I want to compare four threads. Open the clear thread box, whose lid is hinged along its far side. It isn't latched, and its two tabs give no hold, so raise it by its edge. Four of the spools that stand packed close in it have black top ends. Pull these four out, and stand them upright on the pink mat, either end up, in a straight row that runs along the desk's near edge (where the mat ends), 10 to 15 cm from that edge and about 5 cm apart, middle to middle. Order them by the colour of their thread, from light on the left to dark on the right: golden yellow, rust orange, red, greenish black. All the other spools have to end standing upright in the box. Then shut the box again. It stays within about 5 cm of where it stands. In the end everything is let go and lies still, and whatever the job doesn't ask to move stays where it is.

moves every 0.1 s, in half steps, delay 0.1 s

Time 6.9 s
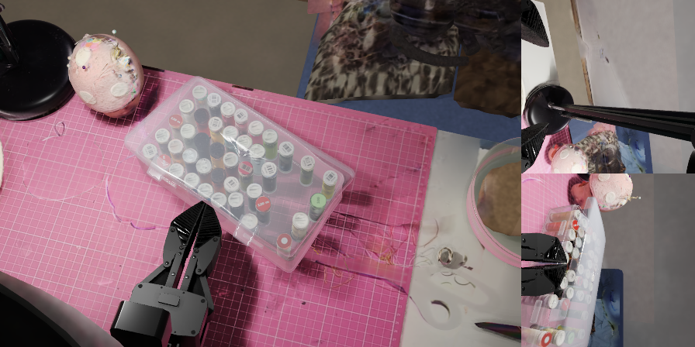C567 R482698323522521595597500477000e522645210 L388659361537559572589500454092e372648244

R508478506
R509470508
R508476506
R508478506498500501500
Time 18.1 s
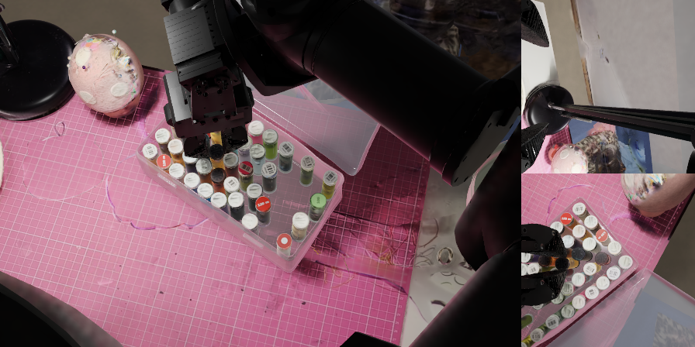C567 R484700339499600505597500524016e544615290 L388659361537559572589500454092e372648244

R502464508
R500464508e516468510
R500464508e516464510
R504476507
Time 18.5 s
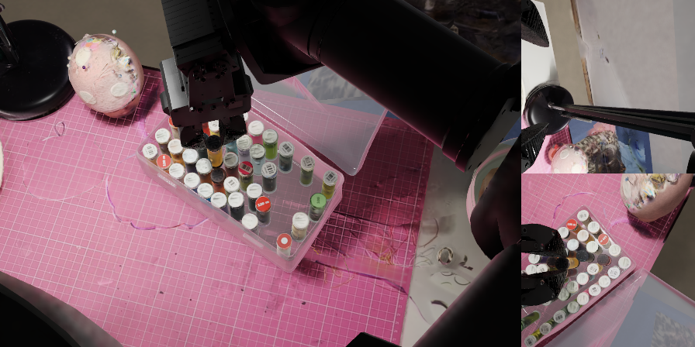C567 R483694340498600506597501524016e546611291 L388659361537559572589500454092e372648244

R504476505
R502472501
R502466506
R502466506e513464509
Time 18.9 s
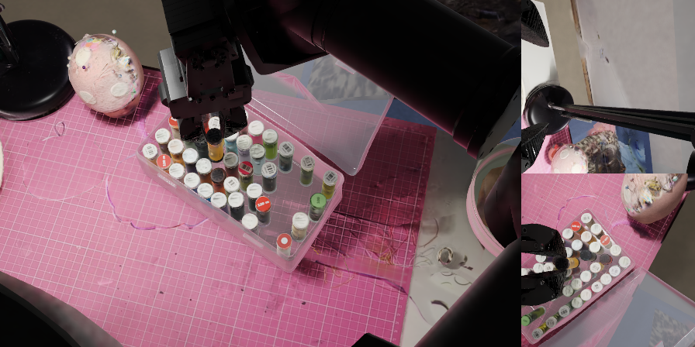C567 R484689340499600505597500524016e547608292 L388659361537559572589500454092e372648244

R500464506e514458511
R504464505
R504476505
R504488505
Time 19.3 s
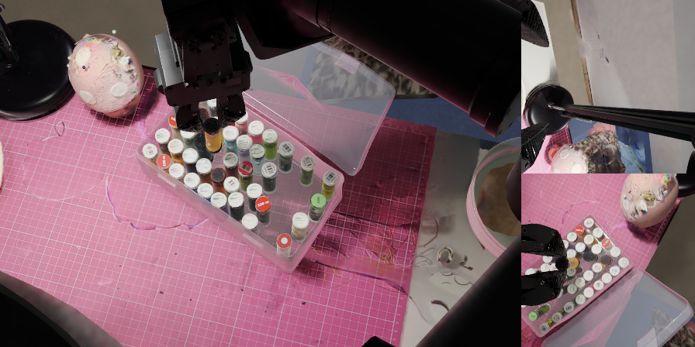C567 R484683340498600506597500524016e549602294 L388659361537559572589500454092e372648244

R503494503e505486503
R501496502e505486503
R501496504
R501496502
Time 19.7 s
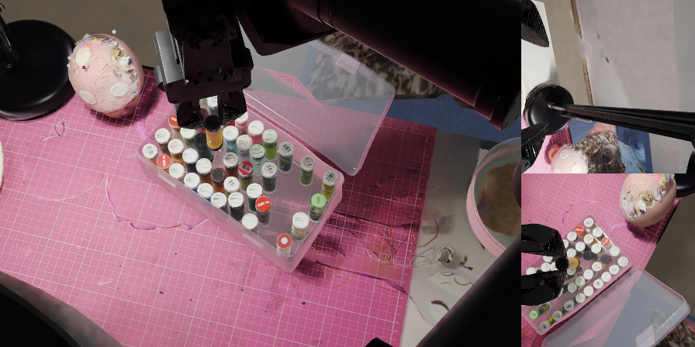C567 R484683340499600506597500524016e549601294 L388659361537559572589500454092e372648244

R501496502
R501496502
hold
hold
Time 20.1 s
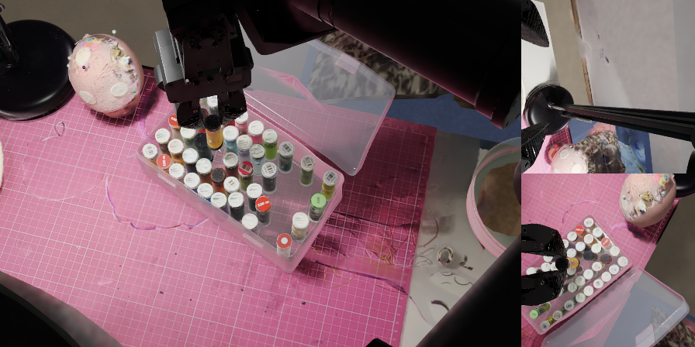C567 R484682340499600506597500524016e549601294 L388659361537559572589500454092e372648244

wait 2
R493502498e500500500
R475502493501500502500e493498506
R446504481501498504500e485496513
R421508467500496506500e477492520
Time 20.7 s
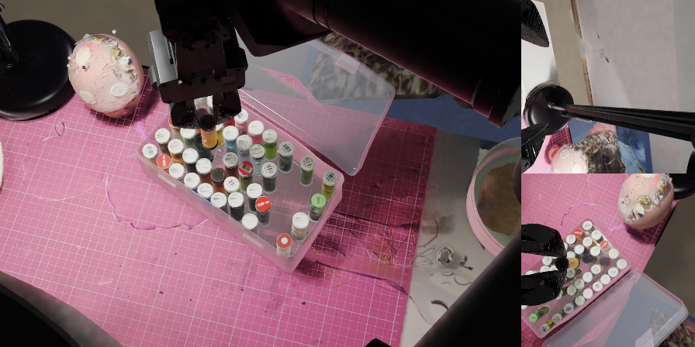C567 R481682340498600507597500523016e548600295 L388659361537559572589500454092e372648244

R407512453498494507500e468490526
R403514441499494504500e463486530
R404518429499494504500e457482532
R410524416497494503500e453480533
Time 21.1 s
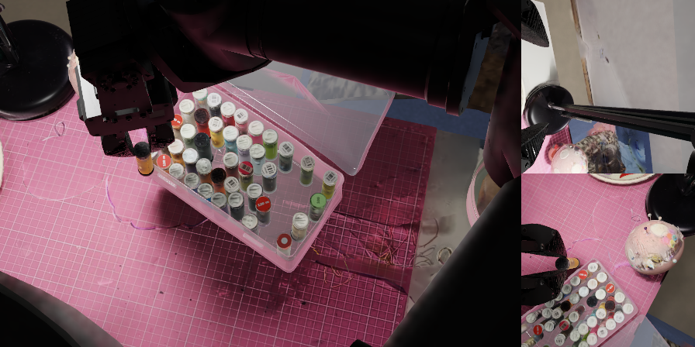C567 R462685331493600507597505524016e542598300 L388659361537559572589500454092e372648244

R426528412496494501500e451478531
R441530407e450474529
R462534407499498496500e452474527
R484536411498498494500e452474523
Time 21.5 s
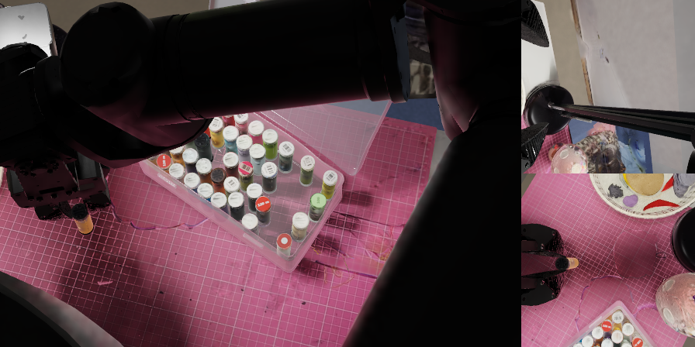C567 R447690314491599505596507525016e533593306 L388659361537559572589500454092e372648244

R501534418500498494500e456474519
R514532433502498491500e459474516
R521528444502498491500e462478513
R525522459502500493500e472482510
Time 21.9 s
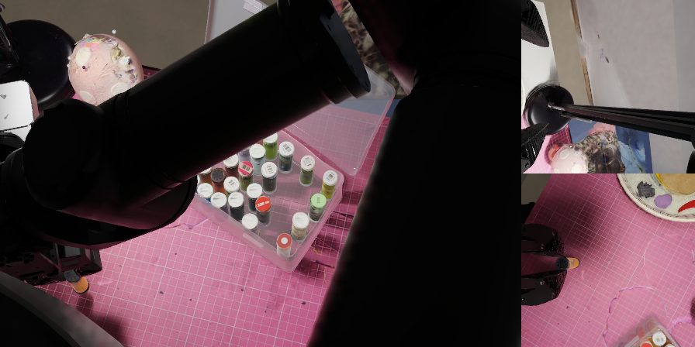C567 R446696299495600506597503525016e524588310 L388659361537559572589500454092e372648244

R524516470e481486506
R516510483501500496500e487492504
R507504494e492498502
hold
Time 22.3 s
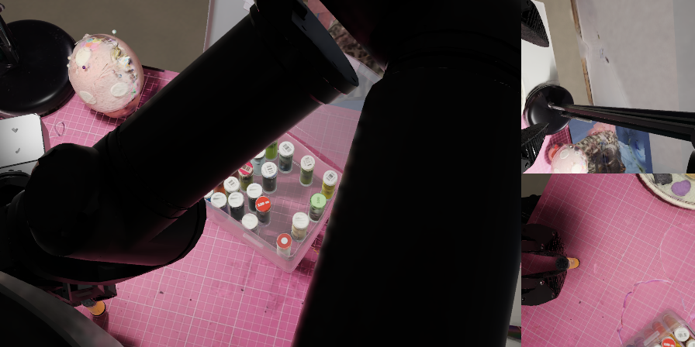C567 R450699294498600507597500524016e521586311 L388659361537559572589500454092e372648244

hold
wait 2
R499508498
R499514498
R500514500e522538489
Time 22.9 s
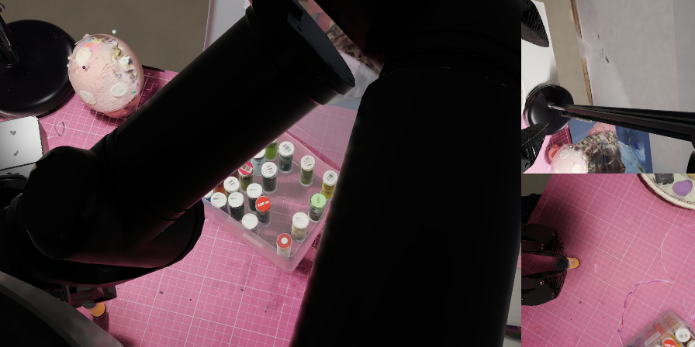C567 R450700294499600507597500524016e520587311 L388659361537559572589500454092e372648244

R500508500e531546485
R498510499
R494510500
R497510503e519534486
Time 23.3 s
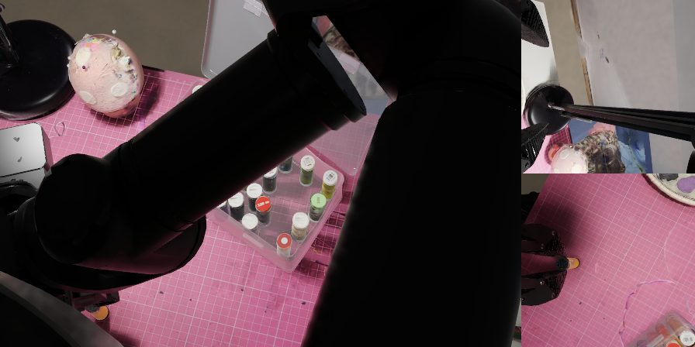C567 R450702294499600507597499524016e524593309 L388659361537559572589500454092e372648244

R498508501e524540482
R498506499
hold
R500502500501500502514
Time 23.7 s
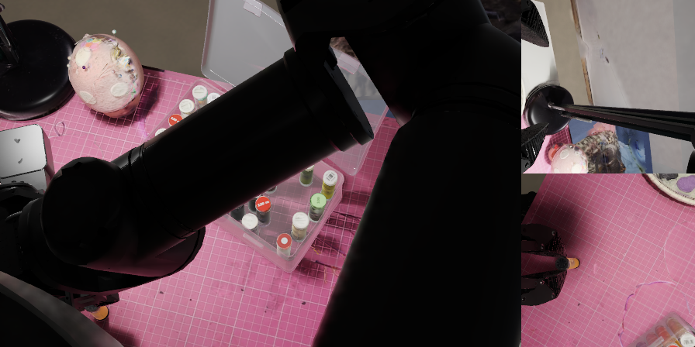C567 R450703294499600507597499524016e526598307 L388659361537559572589500454092e372648244

R500502500501500502508
R502502499498500501505
hold
hold
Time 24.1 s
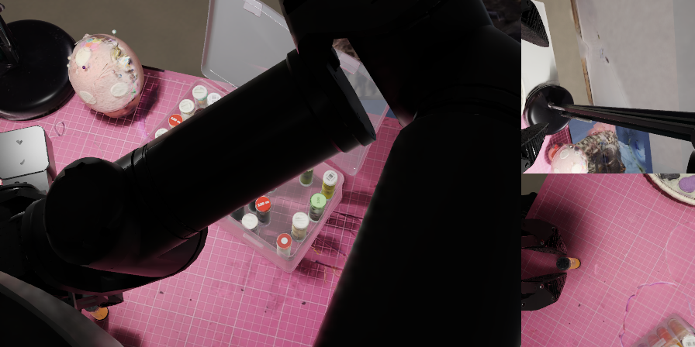C567 R450703294498600506597500525024e526598307 L388659361537559572589500454092e372648244

R499498502
R499494502
R498490501
R500478500
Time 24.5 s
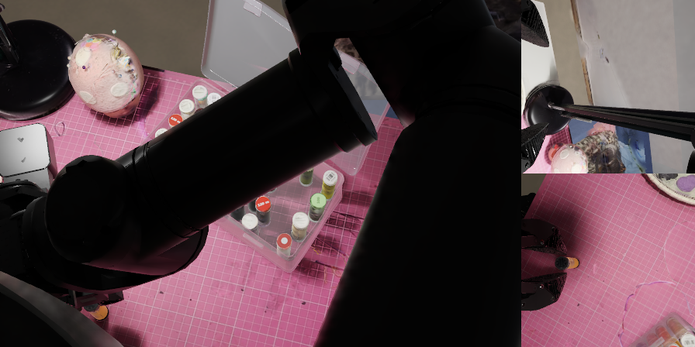C567 R450703294498600507597500524024e527598307 L388659361537559572589500454092e372648244

R500472500e518510490
R499468502e520510490
R496470495
R496470495
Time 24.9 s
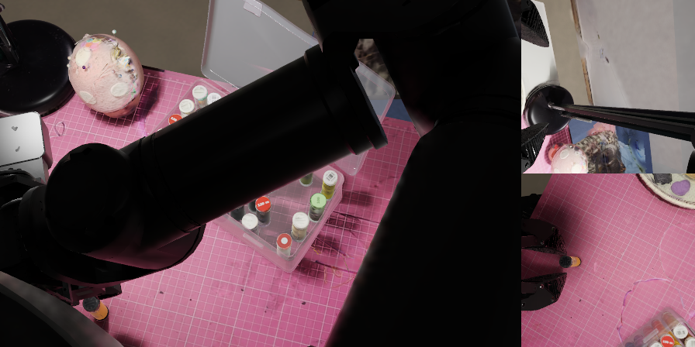C567 R450697294498600507597500524024e530598306 L388659361537559572589500454092e372648244

R500482500
R499494502
hold
hold
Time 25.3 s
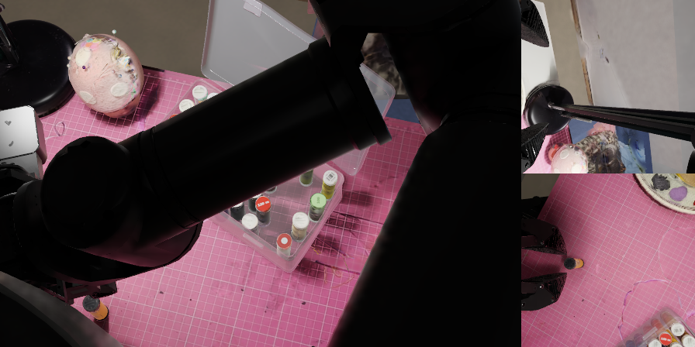C567 R450695294498600507597501524024e530597306 L388659361537559572589500454092e372648244

R504500507e502500499
R510506528e510498497
R522512560502502499500e521494494
R536514587e531492491
R553514601501504498500e536490487
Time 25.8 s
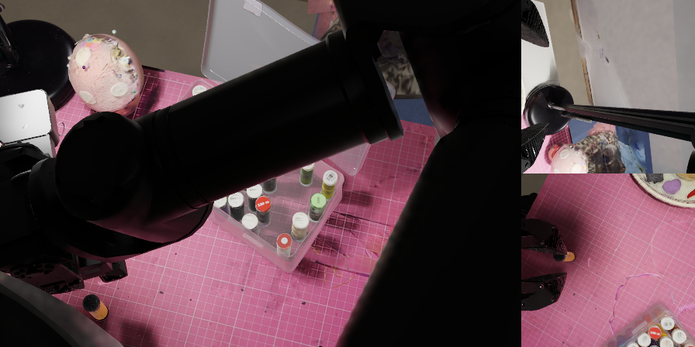C567 R453696301498600506597500525024e533596305 L388659361537559572589500454092e372648244

R571512610499506498500e541490484
R584508606498506499500e542488481
R594502599497508497500e542488481
R594496583495508497500e538488480
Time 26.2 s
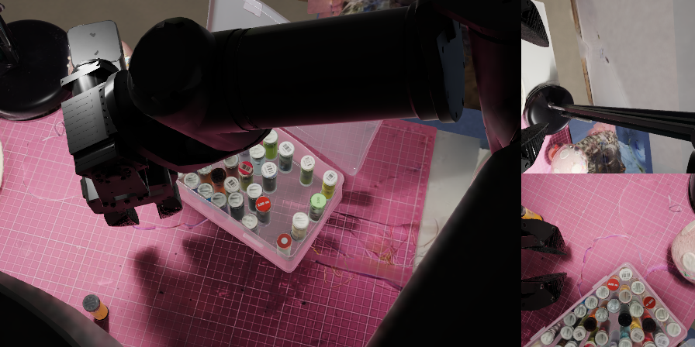C567 R468699320500600504597499524024e541594302 L388659361537559572589500454092e372648244

R586492564494508500500e532490482
R570492546496508501500e527492486
R543494527498506501500e516494491
R518496511e505498496
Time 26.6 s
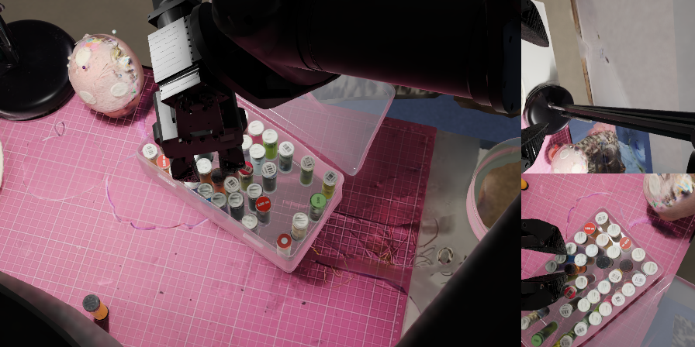C567 R483698331500600500598500519024e547593298 L388659361537559572589500454092e372648244

R501498504
hold
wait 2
R500508500500494500500
R501516502500488500500
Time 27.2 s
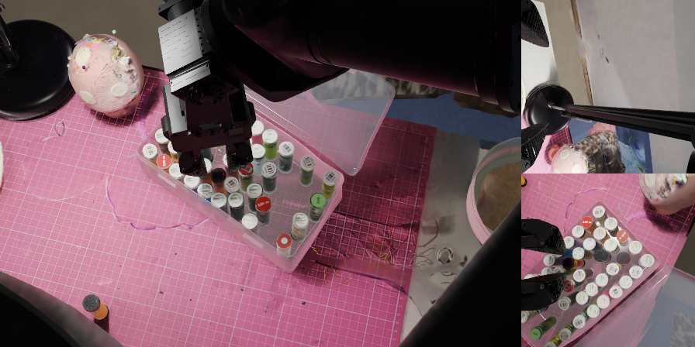C567 R484698332500600500598500520024e548593298 L388659361537559572589500454092e372648244

R500516500498492501500
R501514498
R501510498
R501510496
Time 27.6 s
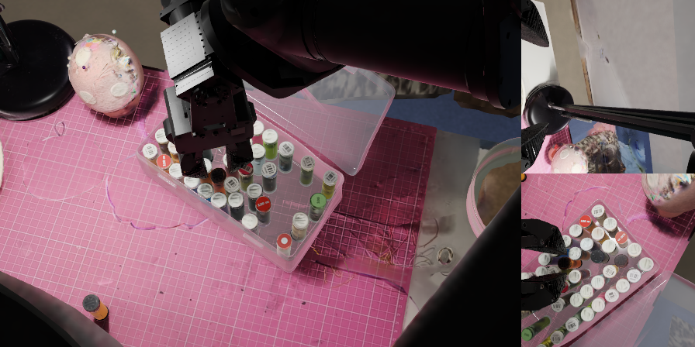C567 R484700333499600500597501524024e547593299 L388659361537559572589500454092e372648244

R501508498
R501508498
R501508498
R501510496
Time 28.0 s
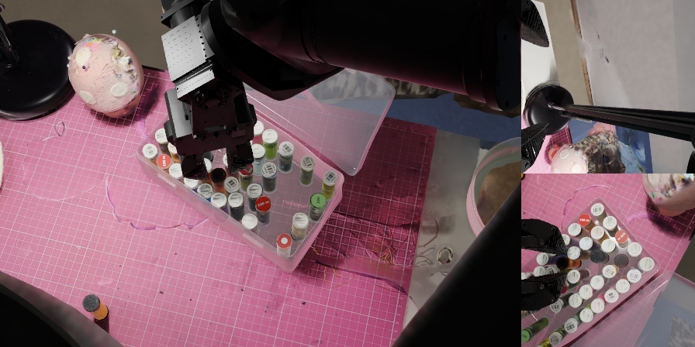C567 R484701333499600500597501524024e546594299 L388659361537559572589500454092e372648244

R501508498
R499504498
R499502498500500500494
R499502498500498500494
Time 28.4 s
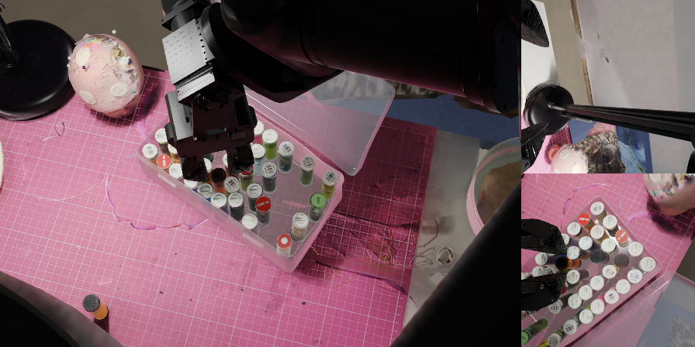C567 R485702333499600500597501524023e546594299 L388659361537559572589500454092e372648244

R501502498499498498488
R501502498499500498489
R500500500500500500491
R502500499500500500491
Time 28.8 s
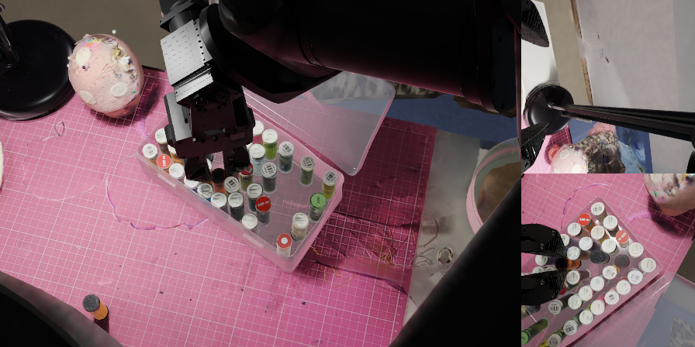C567 R484702332500600500597500524016e546594299 L388659361537559572589500454092e372648244

R501500498500500500494
R502500499500500500494
R500494500500500500504
R500488500
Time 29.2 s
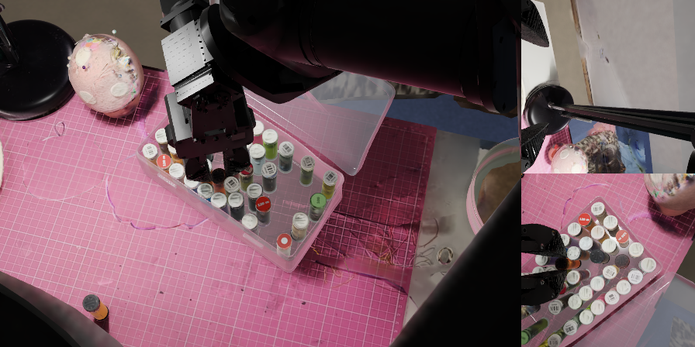C567 R484702332500600500597500524016e546594299 L388659361537559572589500454092e372648244

R500478500
R501470502
R497466505
R497466505
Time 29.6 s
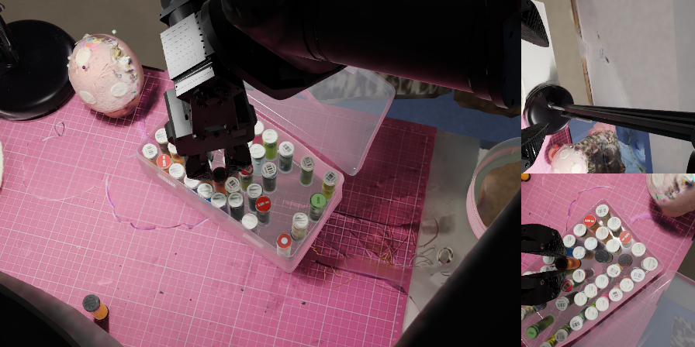C567 R485698332500600499597500524016e547592299 L388659361537559572589500454092e372648244

R497466503
R497476503
R497474505
R499470502
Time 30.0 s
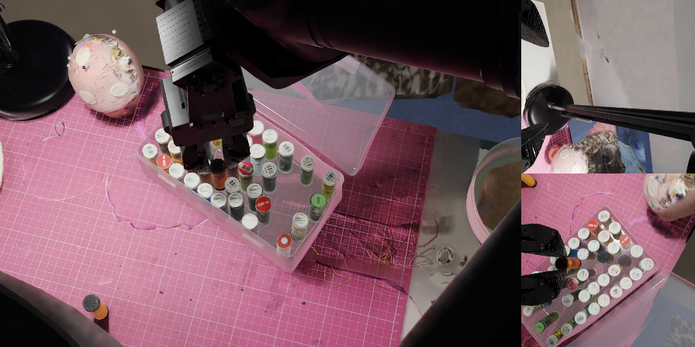C567 R485693332500600499597500524016e548590298 L388659361537559572589500454092e372648244

R497466505
R497466505
R499466504
R499474504
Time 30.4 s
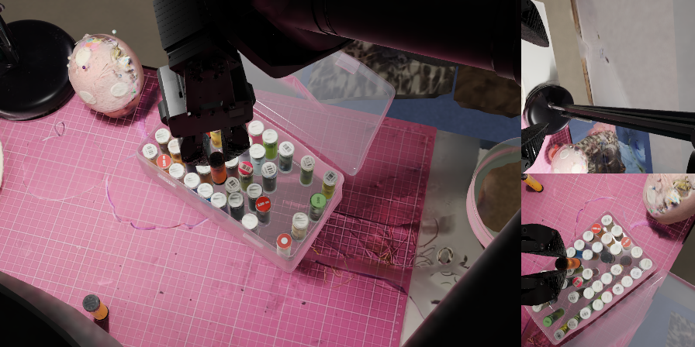C567 R485688332500600499597500524016e549587298 L388659361537559572589500454092e372648244

R497474503
R497470503
R497466505
R499466504
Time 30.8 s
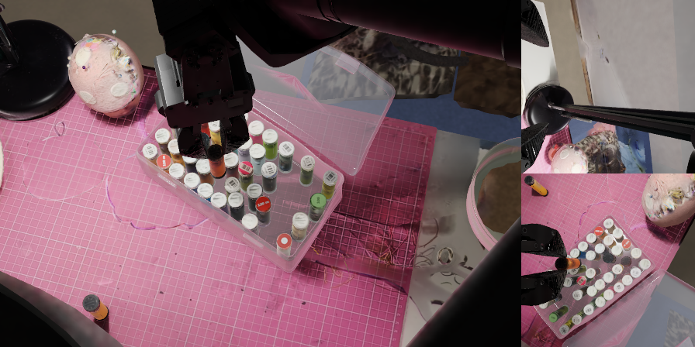C567 R485683332500600499597500524016e550584298 L388659361537559572589500454092e372648244

R499466502
R497474505
R497486505
R499494502
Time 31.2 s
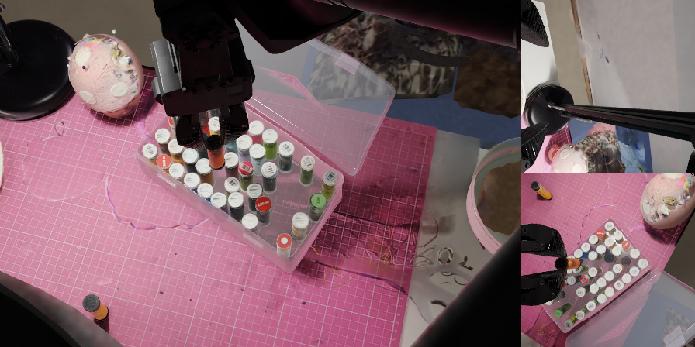C567 R485678332500600499597500524016e551582298 L388659361537559572589500454092e372648244

hold
hold
hold
hold
hold
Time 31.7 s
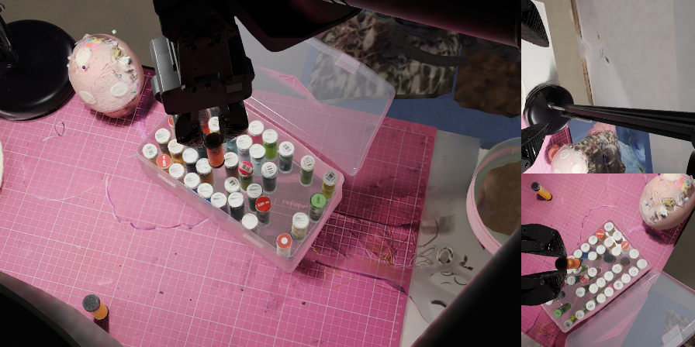C567 R485677332500600500597500524016e551582298 L388659361537559572589500454092e372648244

hold
R494504495e499500502
R480516483e492502507
R462534463e481506514
R447548443499496498500e472508519
R440554424e465510523
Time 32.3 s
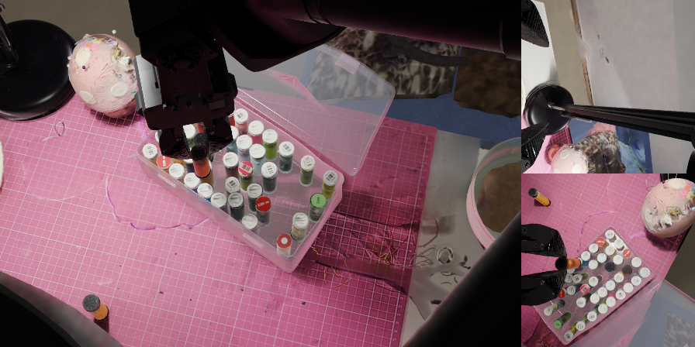C567 R479681329500600501597500523016e549582299 L388659361537559572589500454092e372648244

R440558409e461512524
R446558397e459512523
R455554392e457512523
R465546391e458512521
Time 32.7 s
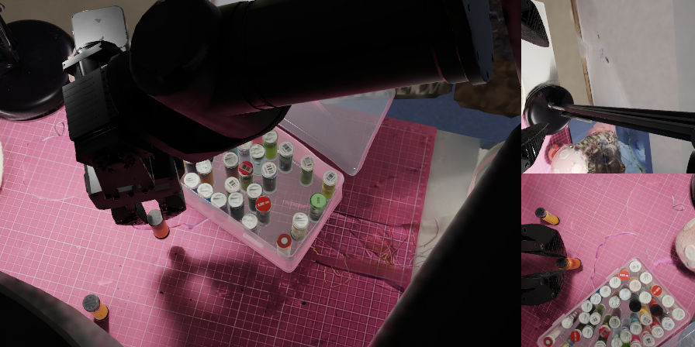C567 R467692312500600502597500523016e541584304 L388659361537559572589500454092e372648244

R477536401e463510517
R486528412e469508514
R495520433e476506509
R499512456e487504504
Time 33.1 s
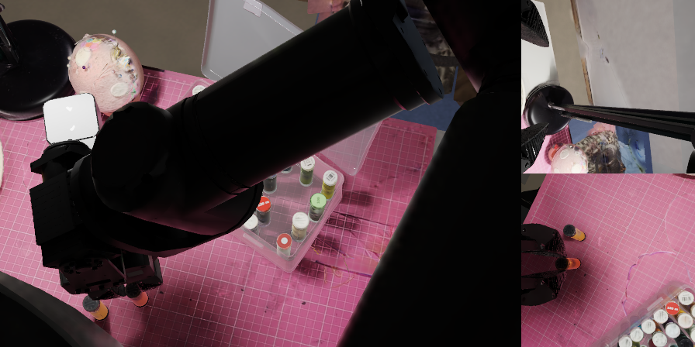C567 R462698295500600501597500524016e534585307 L388659361537559572589500454092e372648244

R500506479e494502502
R500504494
R499504496
R499504498
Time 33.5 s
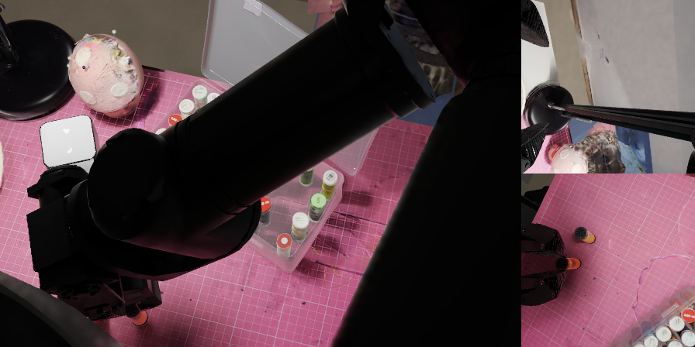C567 R462699291500600500597500525016e533586307 L388659361537559572589500454092e372648244

R499504498
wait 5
R501506498
R501512498
R501512498e514524492
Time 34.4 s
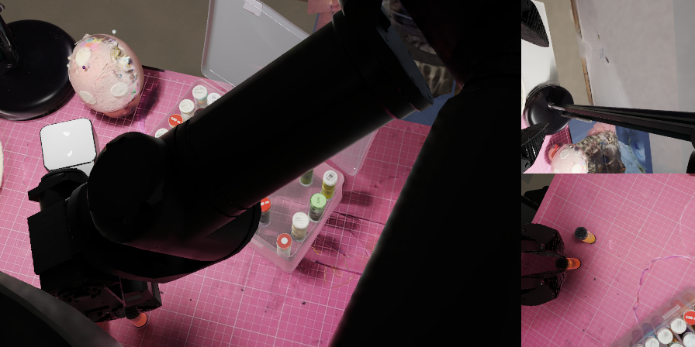C567 R462700291500600500597500525016e533587307 L388659361537559572589500454092e372648244

R502508499e517526489
R498506499
R498508501
R499508502
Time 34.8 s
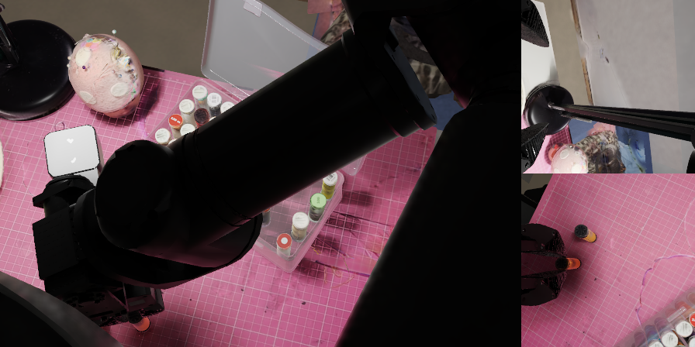C567 R462702291500600500597500525016e534590306 L388659361537559572589500454092e372648244

R500506500e512518490
Re512516492
hold
R500502500498502501514
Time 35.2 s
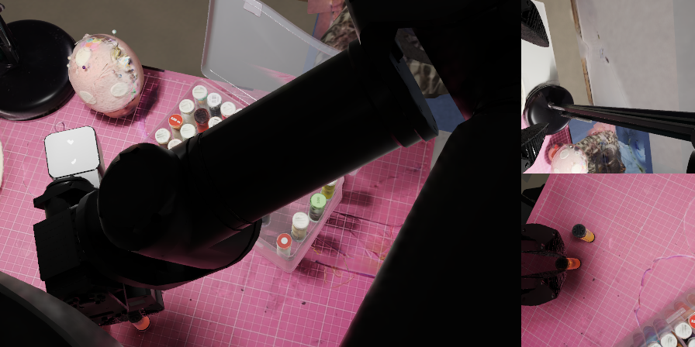C567 R462703291500600501597500525016e535593305 L388659361537559572589500454092e372648244

R500502500498502501507
hold
hold
hold
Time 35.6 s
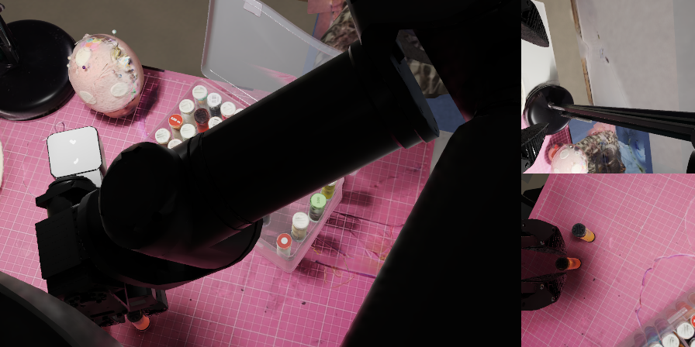C567 R462703291500600500597500524023e535593305 L388659361537559572589500454092e372648244

hold
R498494501
R498488501
R500478500
R501472502
R499468502e517494493
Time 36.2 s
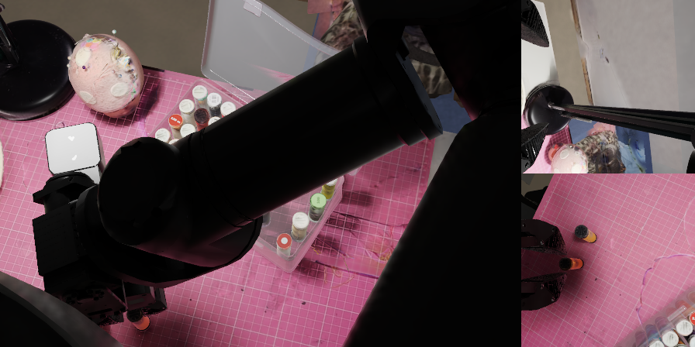C567 R462700291500600499597500524023e536592305 L388659361537559572589500454092e372648244

R499478502e515502494
R496492499
R499498498
hold
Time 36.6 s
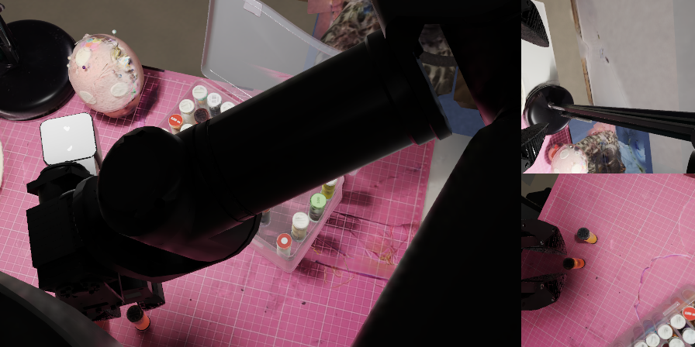C567 R462697291500600500597500524023e538592304 L388659361537559572589500454092e372648244

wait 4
R496502516503500503500e504500499
R488504558511498507500e507502496
R484508613518498511500e514502492
R491506659523498514500e520504490
R516504685524498512500e523504487
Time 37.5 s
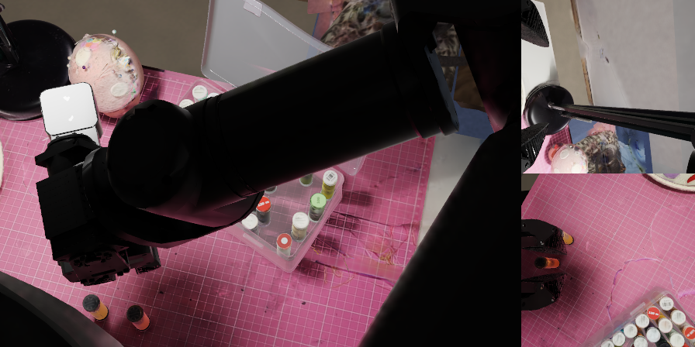C567 R460698306493599508596504528023e540592303 L388659361537559572589500454092e372648244

R545500691525500505500e525504484
R572498677521502500500e523504485
R585498646514504498500e521502485
R585498608510504497500e517502489
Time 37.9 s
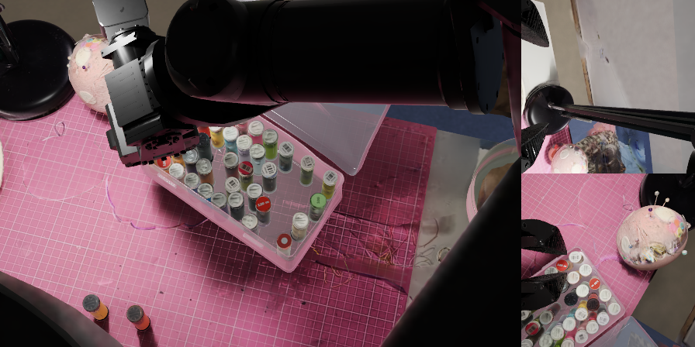C567 R469698341490597523595503531023e545592300 L388659361537559572589500454092e372648244

R557500564505504496500e510502493
R524502524e503502497
hold
hold
